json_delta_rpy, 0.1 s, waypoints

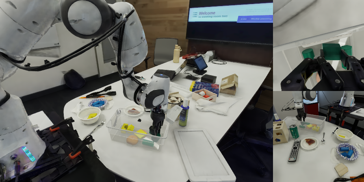R 536 -213 53, -2 1 -100, -98 -20 1, 40. Camera 13 -581 631, 64 63 -44, 69 -72 -2

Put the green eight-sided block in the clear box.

{"arm": {"position": {"x": 7.8, "y": -0.1, "z": -6.4}, "rotation": {"roll": -0.7, "pitch": -1.0, "yaw": -0.8}, "grip": 0.00}}
